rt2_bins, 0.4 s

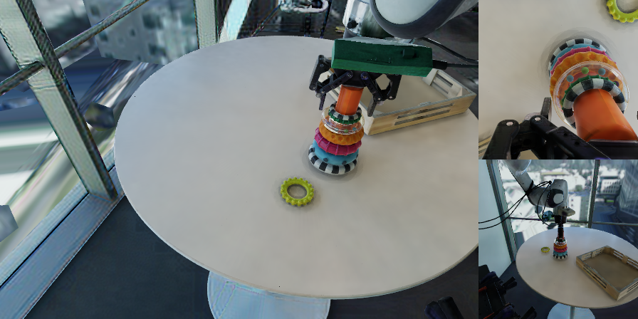R 628 71 133, 1 0 -100, 64 77 1, 88. Camera 276 494 524, 61 -33 -72, -47 -88 0

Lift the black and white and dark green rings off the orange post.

0 130 128 131 128 126 128 12
